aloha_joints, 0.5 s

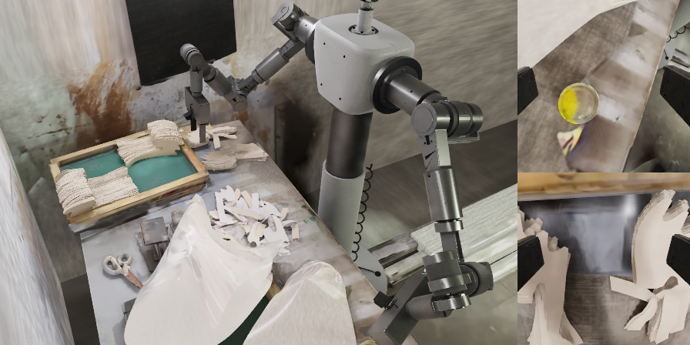R joints 133 -71 -86 -99 20 140 0, 418 -432 103, 5 1 -100, 0 -100 -1, 94. L joints -103 -48 64 -97 -80 129 55, 337 623 159, -3 -56 -83, -90 -34 26, 94. Camera 904 1137 1126, -35 -72 -60, -90 43 0
[-1.800, -0.840, 1.117, -1.699, -1.388, 2.260, 0.962, 1.00, 2.315, -1.233, -1.509, -1.735, 0.355, 2.438, 0.005, 1.00]

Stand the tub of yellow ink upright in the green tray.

[-1.653, -0.808, 1.011, -1.582, -1.332, 2.116, 1.420, 1.00, 2.310, -1.235, -1.509, -1.739, 0.355, 2.440, 0.007, 1.00]
